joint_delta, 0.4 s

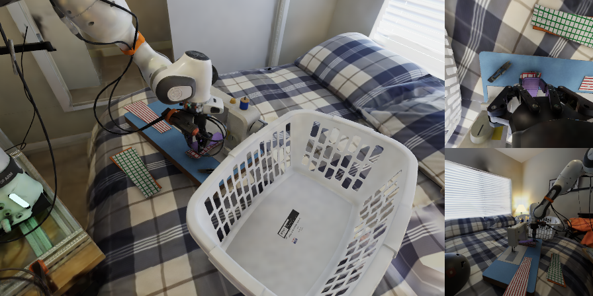R joints -35 31 10 -119 -8 145 -20, 513 -235 121, -7 4 -100, -2 100 4, 47. Camera 91 -713 732, 55 45 -70, 65 -76 2

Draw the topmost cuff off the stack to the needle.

R545487510470500520580490
